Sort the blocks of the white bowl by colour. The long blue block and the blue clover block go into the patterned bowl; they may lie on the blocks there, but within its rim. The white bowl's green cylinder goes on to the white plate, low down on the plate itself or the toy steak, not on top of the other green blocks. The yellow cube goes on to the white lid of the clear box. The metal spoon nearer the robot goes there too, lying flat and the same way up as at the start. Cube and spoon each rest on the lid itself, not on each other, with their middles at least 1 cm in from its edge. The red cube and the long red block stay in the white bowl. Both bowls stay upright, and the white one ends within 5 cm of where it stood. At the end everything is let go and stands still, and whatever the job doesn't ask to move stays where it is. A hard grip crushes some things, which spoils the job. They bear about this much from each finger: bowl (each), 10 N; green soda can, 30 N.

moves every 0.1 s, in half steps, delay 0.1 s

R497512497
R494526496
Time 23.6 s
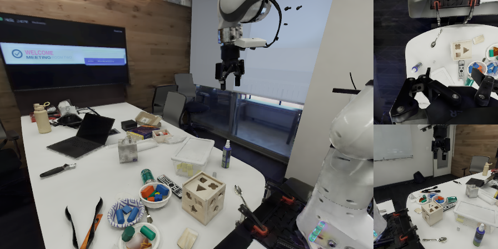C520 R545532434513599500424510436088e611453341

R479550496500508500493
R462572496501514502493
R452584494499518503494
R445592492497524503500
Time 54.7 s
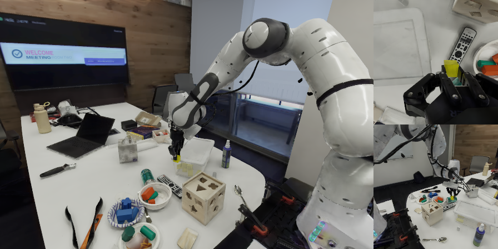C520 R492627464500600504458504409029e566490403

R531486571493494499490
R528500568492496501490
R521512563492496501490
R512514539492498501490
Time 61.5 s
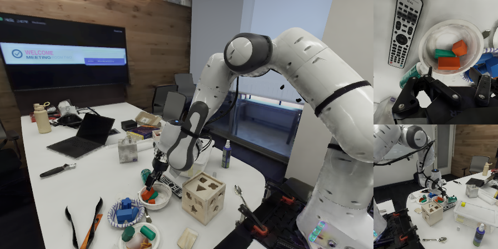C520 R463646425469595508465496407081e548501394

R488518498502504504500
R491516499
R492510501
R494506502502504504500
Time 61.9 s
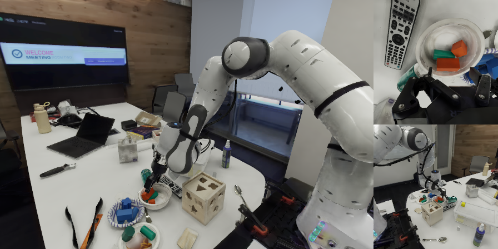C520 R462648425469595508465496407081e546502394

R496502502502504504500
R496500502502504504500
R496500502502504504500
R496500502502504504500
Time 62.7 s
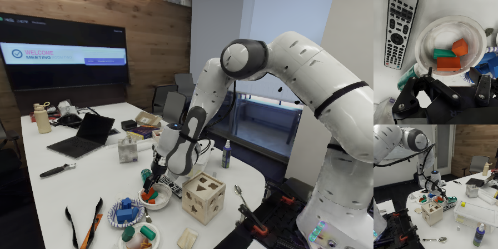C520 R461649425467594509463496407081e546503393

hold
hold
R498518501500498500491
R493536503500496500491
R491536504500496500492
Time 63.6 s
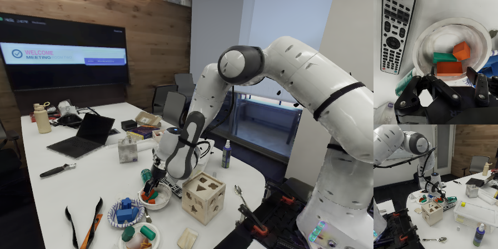C520 R461654425467594509463495407072e544507394

R495500504
R493508503
R493514503
R493518503
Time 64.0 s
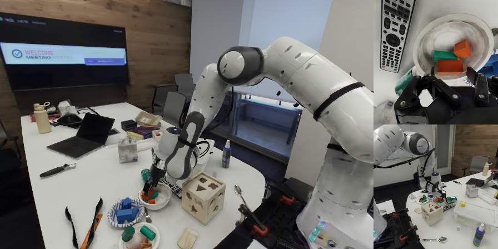C520 R460654426467594509464496407072e544508394

R492522501
R492524501
R492524501
R496520500
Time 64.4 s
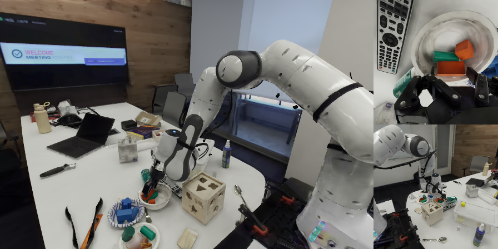C520 R459656426467594509464496407072e543511395

R497516499
R500510500500500500460
R500504500500500500460
R501502502500500500460
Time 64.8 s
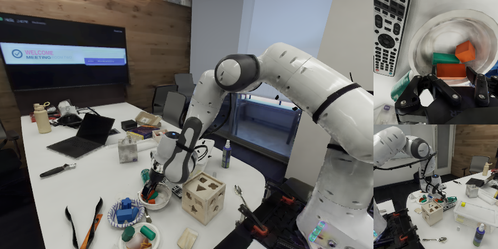C520 R459658426467594509464496407060e543513395

R501500502500500500460
R517482493500500500460
R533462484500500500460
R544450482499496492490
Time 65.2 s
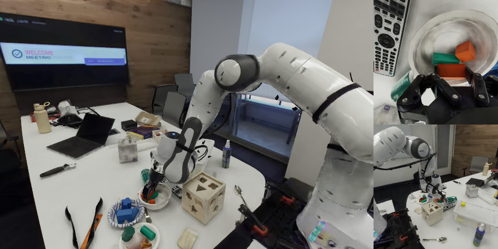C520 R458658426466594509464496407060e543512395

R556438479498492484490
R557440487496484469490
R558448494493480457490
R562456494492476454490
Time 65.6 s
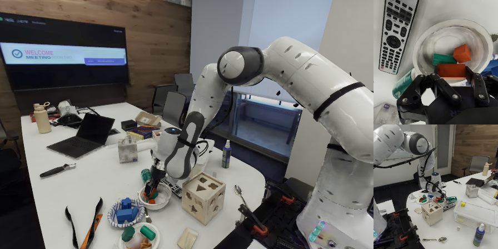C520 R464653425476597507469499405060e544506394

R561462490491476452490
R556484488491474452490
R551502488492476454490
R534506488493482468490
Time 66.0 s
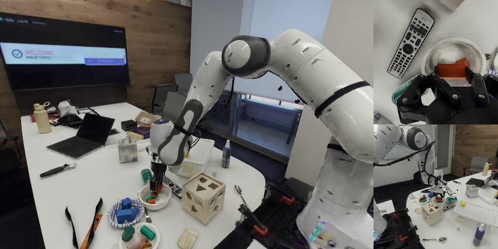C520 R472651425500600502481502402060e546502392

R523514488493484473490
R519522488495486476490
R515522489495488478490
R508522492496492484490
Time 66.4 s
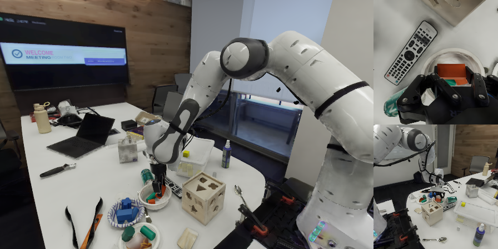C520 R475653423512599501488502401060e544504392

R505520496498494490490
R504518498497496493490
R506518498498498494490
R508516499
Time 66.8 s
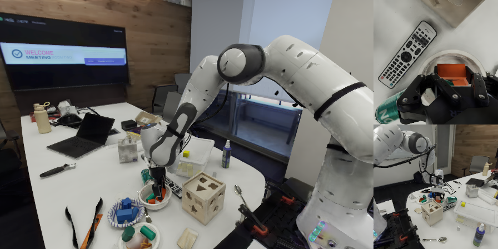C520 R476657423515599500490501401060e543507392

R507512497
R506506500
R504500500
R504498500
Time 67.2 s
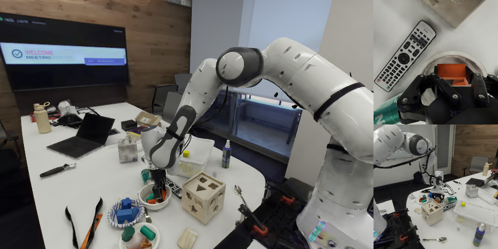C520 R476659422515599499490501401060e542509392

R504496500
R504496500
R504496500
R504496498
hold
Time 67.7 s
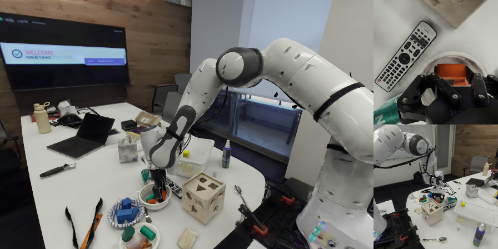C520 R476658423516599500490501401060e542509392

hold
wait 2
R496504500
R492508501
R490514502
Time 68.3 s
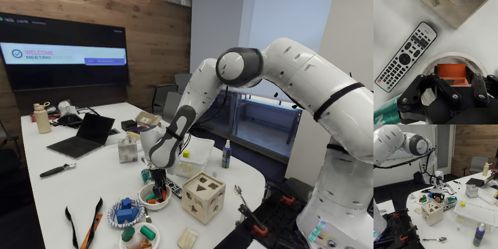C520 R476658423517599500490501400060e542509392

R489520500
R491522499
R495522498
R496516500500500500514
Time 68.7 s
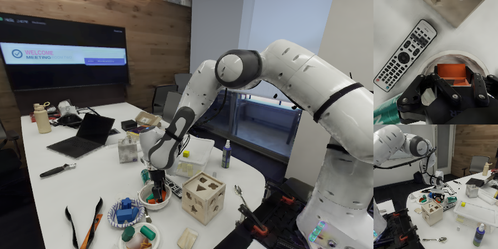C520 R476660423517599499490501400060e542510392

R496512502500500500509
R496508502500500500509
R496506502
R508484494
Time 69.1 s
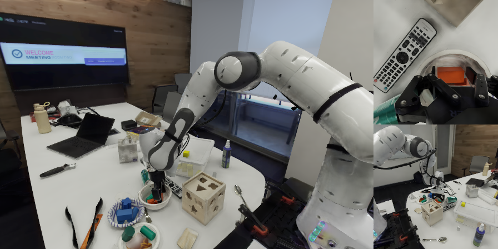C520 R475661423517599499490501400069e541511392

R521462487
R515448489502508504511
R509434490502516504511
R500436494503532507509
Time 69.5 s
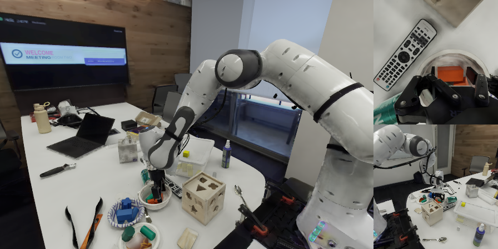C520 R475657423516599500489502401080e542509392

R495446493503546512500
R494460492501554513500
R491470493502558514500
R488478498504560516500
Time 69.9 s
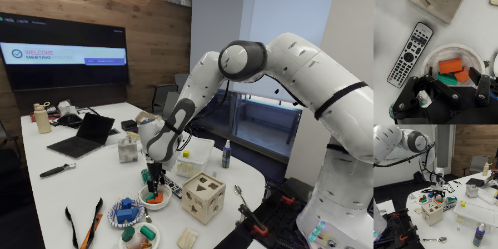C520 R472651424512599499469503405080e543504391

R486480502505560517500
R483484505506560515500
R478488505506560515500
R475494508505546511500
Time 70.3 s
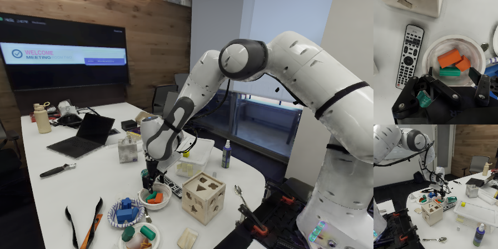C520 R468649425505600500444503417080e543504390

R473500509502532510500
R474504511501522508500
R473510513501516508500
R477518512500514506500
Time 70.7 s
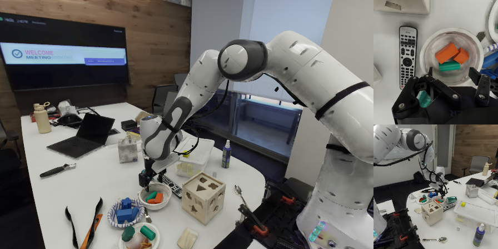C520 R465649426503600500436502423080e542504389

R479524511500510504500
R483526507500510504500
R489528505502508504500
R494524500502508504500
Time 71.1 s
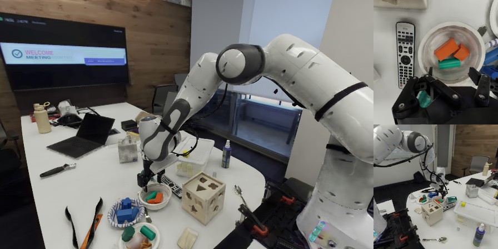C520 R464651427502600500435502424080e541507389

R494518500502508504500
R492512501500508504500
R493508503500508504500
R493506505500508504500
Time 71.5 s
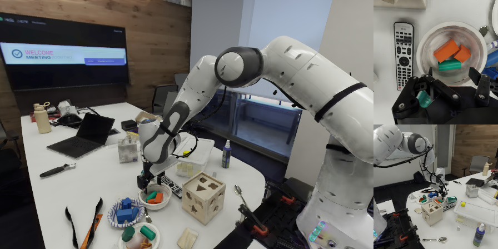C520 R464652427503600500435502424080e540508389

R495506504500508504500
R495506504502508504500
R496506502
R497504499
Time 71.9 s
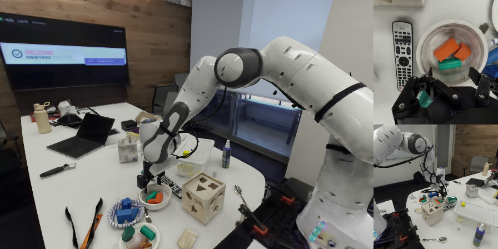C520 R463653428501600501432501426080e540508389

hold
hold
hold
hold
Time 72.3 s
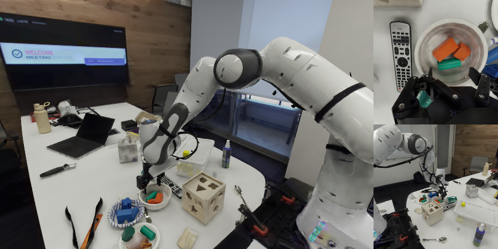C520 R463653427501600501432501427080e540509388

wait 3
R497520499499488498488
R492542497501478497488
R493542499501480497490
R494534500502484499500
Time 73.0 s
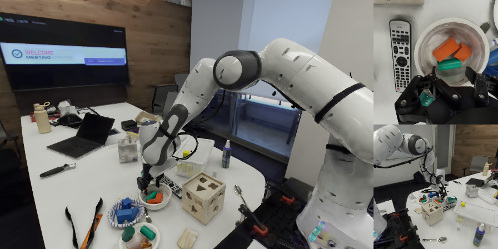C520 R462656427501600501435501424068e539511389

R495520504502488499500
R497508508502490499500
R497502508502492499500
R499502507502492499500
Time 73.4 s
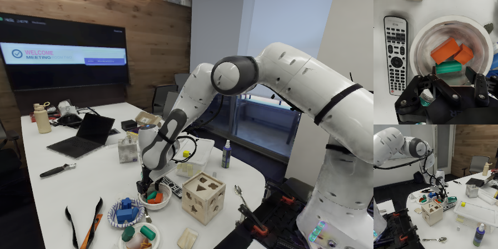C520 R462659427501600501437501422068e538513389

R500510504
R500516504
R501522502
R501524502
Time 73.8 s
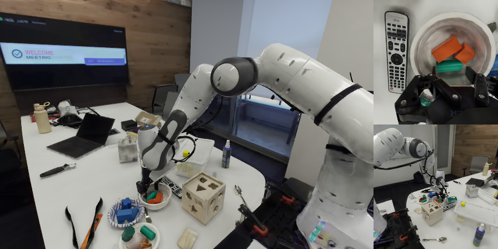C520 R461660427501600502439502421068e538515389

R501524502
R501524502
R501520502
R503514501
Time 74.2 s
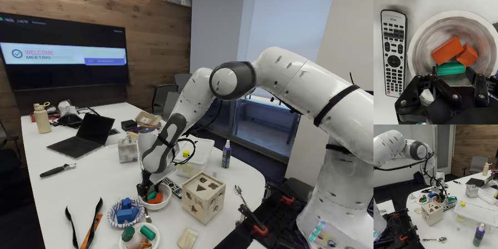C520 R462663427502600501439502421068e537517389

R501510502500500500460
R501504502501500502460
R499502503501500502460
R501502502501500502460
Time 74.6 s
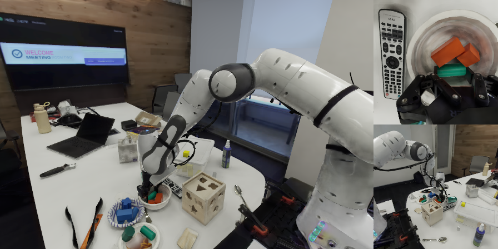C520 R462664427502600501439502421061e537518389

R517484493501500502460
R534464484500500500460
R540428481
R544392480
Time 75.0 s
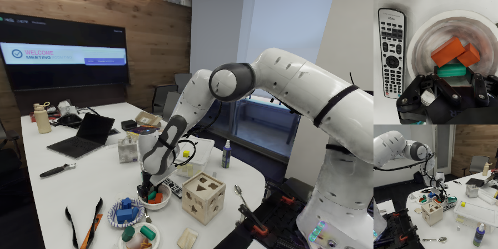C520 R462663427501600502440502420061e538515389

R536368466
R533358448
R531382422495502498490
R531410403494504496490
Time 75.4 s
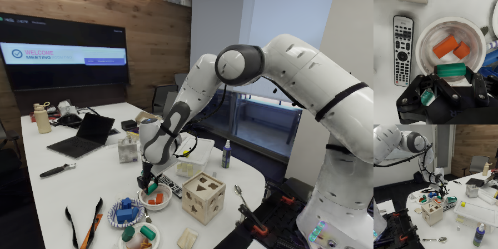C520 R462647425499600503440502420061e541504386

R532444388496504495490
R529470382496504495490
R527488381496506495490
R523498387497506497490
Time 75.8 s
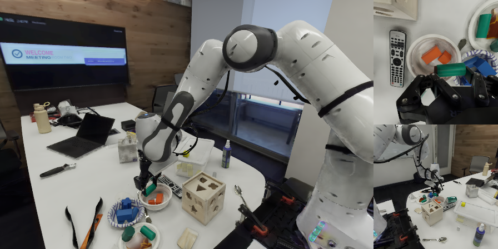C520 R463643410500600501441501419061e541496381

R521504394497506499490
R518504397498506501490
R517508400
R515512401
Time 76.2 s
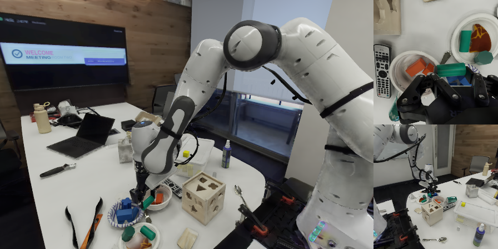C520 R463646395500600500441501419061e539495375

R512516404
R508520408
R504526414
R496532426
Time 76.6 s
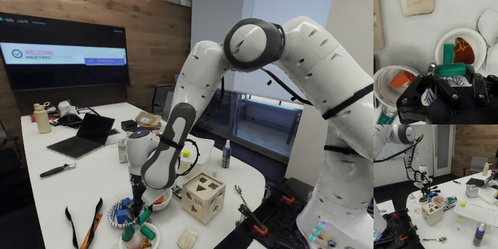C520 R463650380500600500441500419061e536496369

R490532439
R485530452
R479524465
R481522475
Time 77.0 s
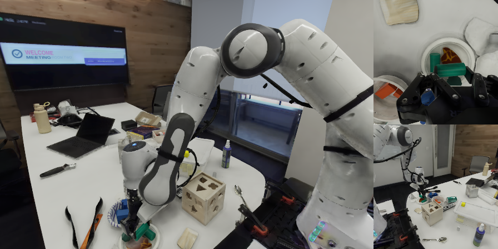C520 R462654371501600500441500419061e533499365

R484520483
R488520487
R491518489
R493516488
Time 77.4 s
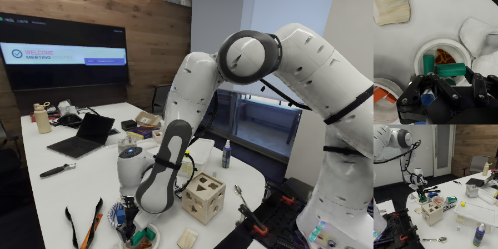C520 R460657368501600500441500419061e532502363

R496516491
R497516493
R498512496
R499508498
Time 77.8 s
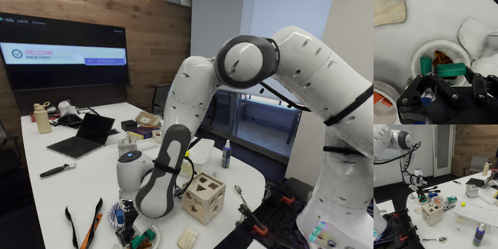C520 R460660367501600500441500419061e531504362

R497502499
hold
R497498499
hold
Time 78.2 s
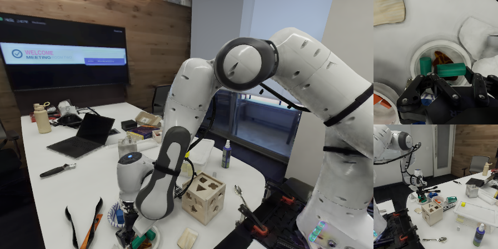C520 R460660367500600500440500420061e530505362

hold
hold
hold
hold
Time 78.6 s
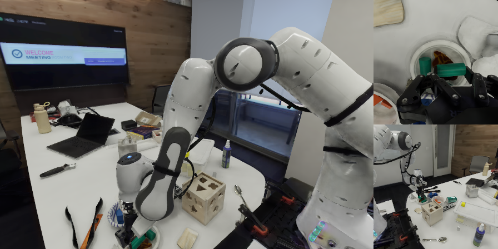C520 R460660367500600501439501421061e530505362

hold
hold
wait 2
R496502500
R492508501
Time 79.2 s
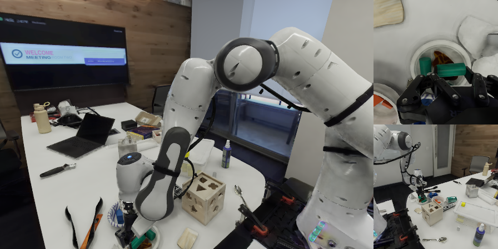C520 R460660367500600501439501421061e530505362

R492510501
R496512502
R498512501497498499514
R500510500497498499512
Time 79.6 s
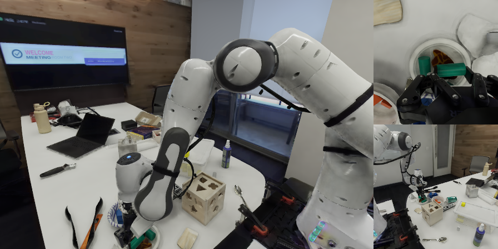C520 R459661367500600501438501421061e530506362

R500508500498498501512
R500506500498498501507
R516486498
R534466493
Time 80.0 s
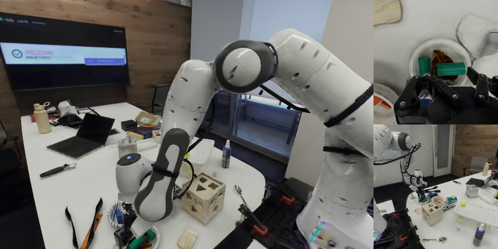C520 R459661367500600500438500421073e530505362

R543426493497502499486
R550388497499506498486
R564362513499512498488
R582352527499516498500
